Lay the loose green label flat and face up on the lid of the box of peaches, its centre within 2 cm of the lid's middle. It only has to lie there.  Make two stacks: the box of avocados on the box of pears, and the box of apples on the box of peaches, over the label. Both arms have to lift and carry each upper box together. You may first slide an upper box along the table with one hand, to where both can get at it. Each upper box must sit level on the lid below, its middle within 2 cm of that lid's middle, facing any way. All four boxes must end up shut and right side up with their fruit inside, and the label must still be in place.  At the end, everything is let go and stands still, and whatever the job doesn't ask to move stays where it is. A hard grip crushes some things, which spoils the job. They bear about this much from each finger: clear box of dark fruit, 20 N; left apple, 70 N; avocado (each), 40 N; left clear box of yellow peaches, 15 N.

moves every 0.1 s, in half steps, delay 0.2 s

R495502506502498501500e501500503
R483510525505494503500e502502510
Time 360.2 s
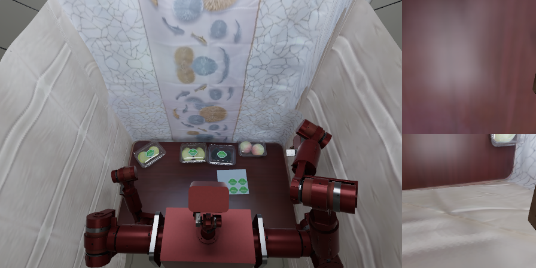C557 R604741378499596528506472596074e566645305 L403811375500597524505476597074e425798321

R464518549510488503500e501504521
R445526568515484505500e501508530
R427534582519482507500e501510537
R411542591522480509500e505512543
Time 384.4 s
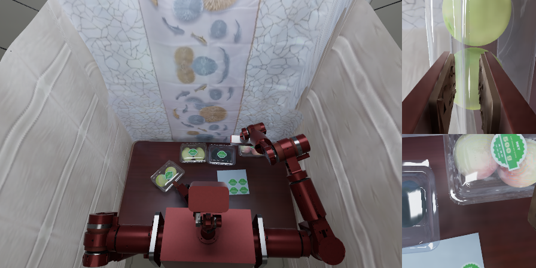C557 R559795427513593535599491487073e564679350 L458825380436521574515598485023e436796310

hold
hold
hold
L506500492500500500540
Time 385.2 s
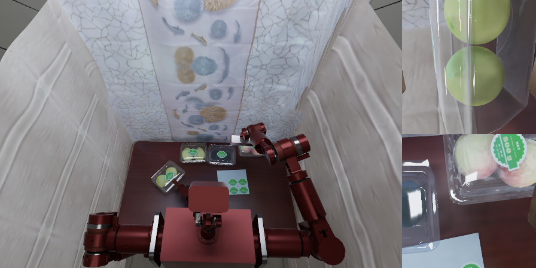C557 R559795427513593535599491487073e564679350 L460825379436521574515598485072e438795310

L510496489e503496511
L512492490500502500500e500496513
L513488493
L513488488500504500500
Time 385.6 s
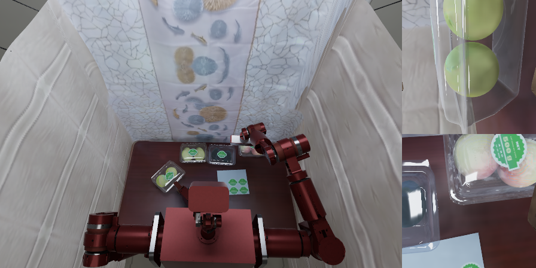C557 R559795427513593535599491487073e564679350 L462824376436521574515598485072e439795310

L514488487
L513488488500504500500
L508492493
hold
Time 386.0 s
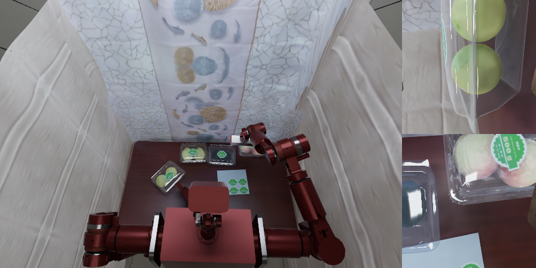C557 R559795427513593535599491487073e564679350 L464822374438521576514598484072e440795310

hold
hold
L500504504501504498500e487506498
L499510515506516492500e460516495
L498512521511530488500e426528491
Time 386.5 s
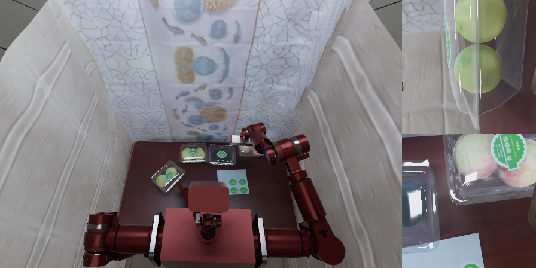C557 R559795427513593535599491487073e564679350 L465822375441521578515598485072e435797309

L495506522513540484500e397532486
L497492514515546483500e380528479
L496474503517546484500e378520476
L496462491518540487500e388510474
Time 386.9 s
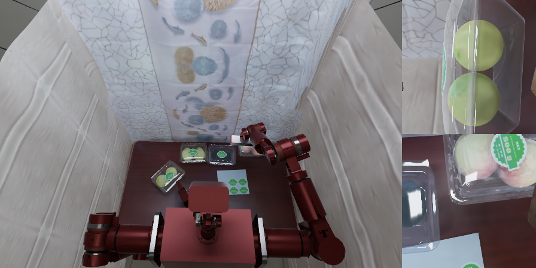C557 R559795427513593535599491487073e564679350 L465822378466518592522597489072e421800307

L494460486514532489500e408502478
L495472488508520493500e440500485
L496490495504508497500e476500494
hold
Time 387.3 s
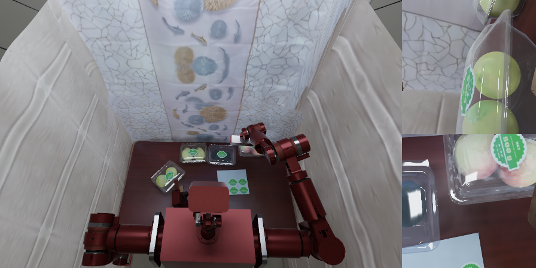C557 R559795427513593535599491487073e564679350 L464814376489510599528596493072e403802303

hold
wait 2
L470522467491490513500e500504473
L415562398473472540500e502506422
L407568378468470544500e502504409
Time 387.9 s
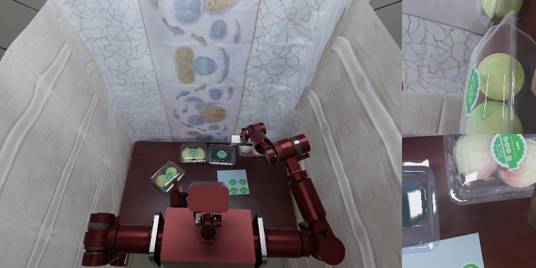C557 R559795427513593535599491487073e564679350 L459818371483514598520597490072e400803297

L454534432483484520500e502502452
L490506484497496505500
hold
hold
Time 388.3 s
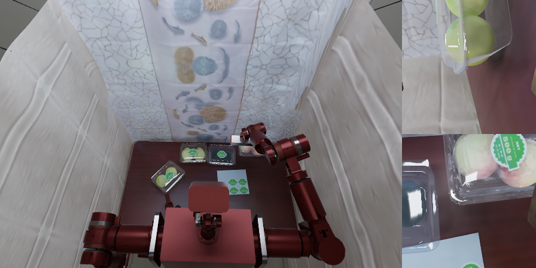C557 R559795427513593535599491487073e564679350 L450824358471521593507598480072e400803289

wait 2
R497502501e501502503
R489504503498500504500e502508505
R479510505495498504500e500514509
R467512508495498506500e500522513
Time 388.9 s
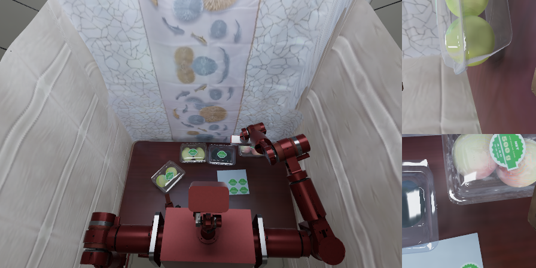C557 R558795427512593535599492487073e564680351 L450824358471521593507598480072e401803289

R455516509493498510500e501528516
R445518510490498511500e500536518
R436522508489496512500e499542520
R426522505487494516500e499546520
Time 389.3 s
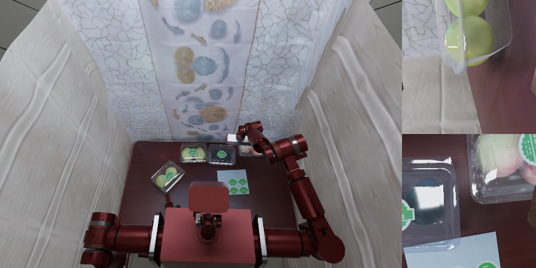C557 R548798430505596529599498489073e564687354 L450824358471521593507598481072e401803289

R417522500486492518500e499552520
R408520496486492520500e499556520
R403516488484490523500e500562518
R399510482485488526500e501564516
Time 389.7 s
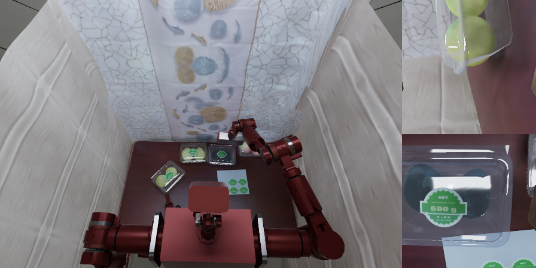C557 R533802431492598521599509493073e564696358 L450824358471521593507598481072e401803289

R397504477484486528500e500568513
R396496470483484529500e499576511
R398490462483482529500e498580508
R404482455485480530500e500582504
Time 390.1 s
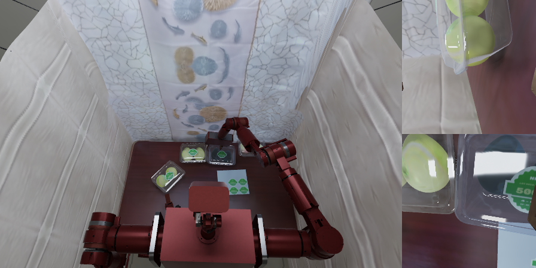C557 R508802425468595505595532502073e563713360 L450824358471521593507598481072e401803289

R411474450485478533500e500580500
R421466444485476533500e501576498
R433462439488474532500e495576493
R445454436490474533500e493580487
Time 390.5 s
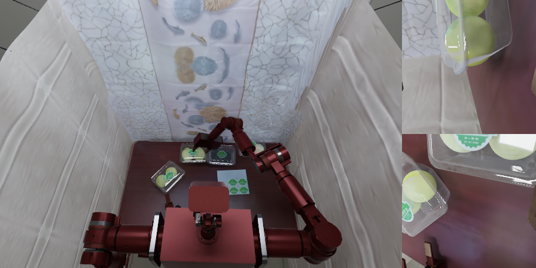C557 R491796416449586491585552512073e563727360 L450824358471521593507598481072e401803289

R459454432491476531500e496576482
R468452430493474530500e497568480
R480454429496474529500e496564478
R491454430499476529500e499564475
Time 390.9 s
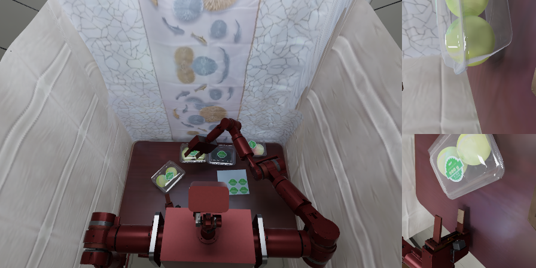C557 R482786402434571475567570523073e563742358 L450824358471521593507598481072e401803289

R500458430500476527500e499560475
R508462432501478525500e498552474
R514466438503480521500e498548474
R516472443503482520500e498540477
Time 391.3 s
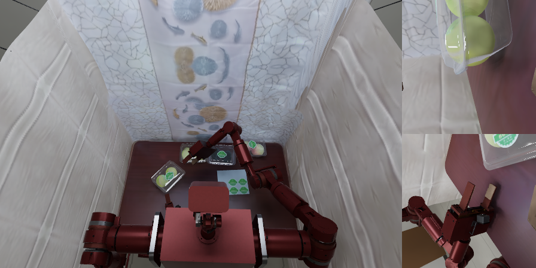C557 R481776387427557463547582533073e562754353 L450824358471521593507598481072e401803289

R517478450503484515500e497534479
R517482457503486513500e498528481
R514486464503490511500e499522484
R511492474503492508500e499518488
